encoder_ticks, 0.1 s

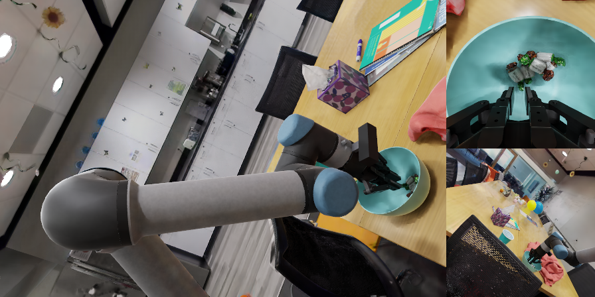R joints -212 -62 123 -151 -90 60, 488 -147 40, 0 0 -100, -100 4 0, 16. Camera 74 -546 568, 57 79 -21, 23 -40 -89
-365,1347,3445,327,1027,2731,16

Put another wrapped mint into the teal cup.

-365,1362,3448,311,1027,2730,16
